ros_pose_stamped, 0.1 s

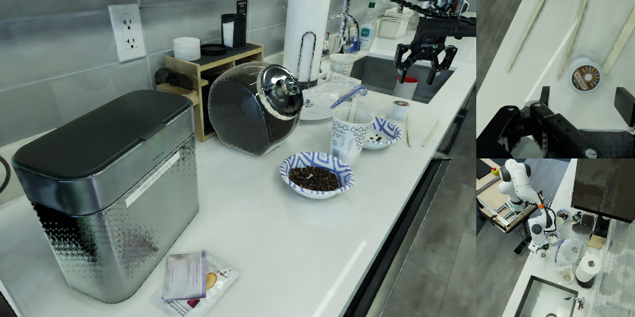R 606 -257 118, 3 -5 -100, 59 81 -2, 70. Camera 78 571 401, 75 -38 -54, -45 -89 1
pose: {position: {x: 0.6061, y: -0.2567, z: 0.1178}, orientation: {x: 0.311, y: 0.950, z: -0.017, w: 0.022}}
gripper: {position: 0.0696}

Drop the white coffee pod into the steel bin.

pose: {position: {x: 0.6154, y: -0.2561, z: 0.1060}, orientation: {x: 0.298, y: 0.954, z: -0.001, w: 0.001}}
gripper: {position: 0.0700}
